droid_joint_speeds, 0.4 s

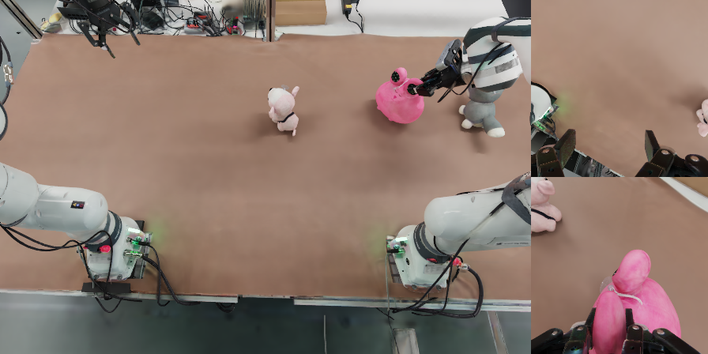R joints -5 -1 -7 -138 58 136 -113, 537 -522 208, 32 52 -79, 85 -52 0, 28. L joints -3 -6 -4 -102 -13 81 -52, 448 409 436, -29 -24 -93, 70 -71 -4, 71. Camera -188 -15 1036, 39 2 -92, 4 -100 -1

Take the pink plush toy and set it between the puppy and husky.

[0.00, 0.09, 0.01, 0.00, 0.09, 0.05, -0.11, 1.00, 0.00, 0.00, 0.00, 0.00, 0.00, 0.00, 0.00, 0.15]
